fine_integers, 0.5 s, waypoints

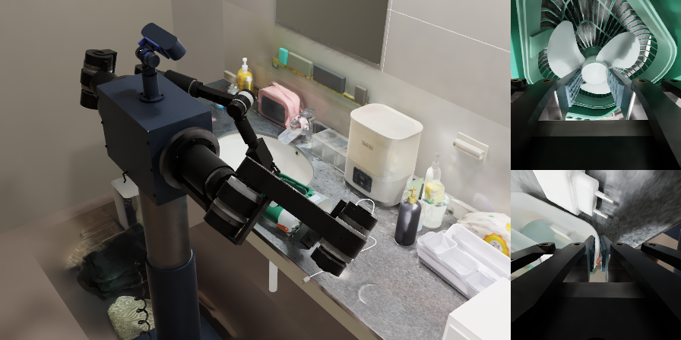R 383 -138 38, 22 75 -62, -87 -13 -47, 7. L 458 29 71, 28 -35 -89, 78 63 0, 40. Camera -590 -1270 1310, 49 67 -56, 81 -59 0
38303,-13765,3803,-18543,12925,3451,716,45776,2895,7099,11719,24445,-2770,3974

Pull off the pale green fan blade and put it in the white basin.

38026,-13702,3733,-18636,12826,3458,0,46320,3326,15557,11623,24439,-2733,2948
